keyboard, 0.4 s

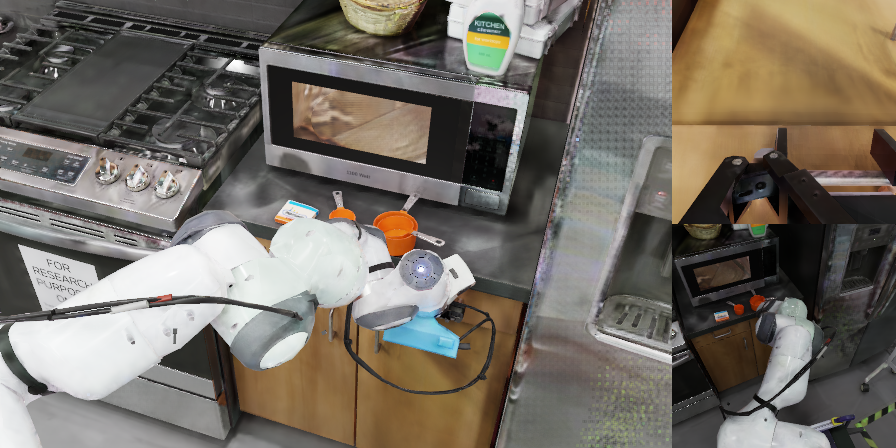R 196 1102 1019, 17 85 50, -94 0 33, 65. Camera 981, 0 65 76, 100 0 0

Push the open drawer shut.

-
